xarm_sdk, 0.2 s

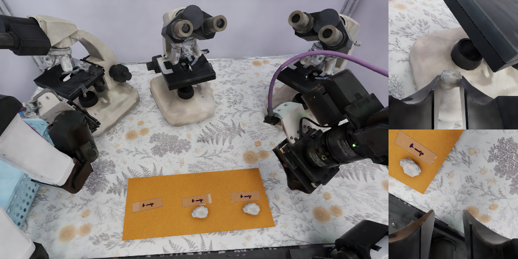R 154 -224 129, 31 22 -93, 59 -81 1, 39. L 400 308 92, 88 46 -8, 46 -82 35, 23. Camera -47 -2 571, 61 -2 -79, -5 -100 -1
right.set_servo_cartesian([153.9, -223.7, 129.0, 179.6, -22.2, 36.3])
right.set_gripper_position(377)
left.set_servo_cartesian([399.8, 307.8, 92.2, 102.8, -69.2, 105.6])
left.set_gripper_position(227)

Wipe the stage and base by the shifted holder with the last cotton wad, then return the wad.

right.set_servo_cartesian([153.9, -223.7, 129.0, 179.7, -22.1, 36.2])
right.set_gripper_position(380)
left.set_servo_cartesian([398.9, 308.6, 93.4, 102.0, -68.8, 106.9])
left.set_gripper_position(0)
